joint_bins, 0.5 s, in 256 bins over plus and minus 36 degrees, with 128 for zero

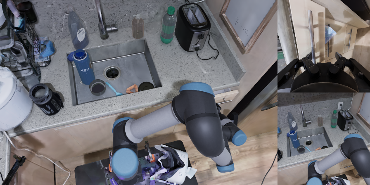R joints -284 -49 111 -137 -36 -19, 201 -582 35, 82 -4 -57, -57 3 -82, 85. Camera -204 -2 1251, 47 -14 -87, -28 -96 0

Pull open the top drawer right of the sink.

118 126 127 145 125 112 255
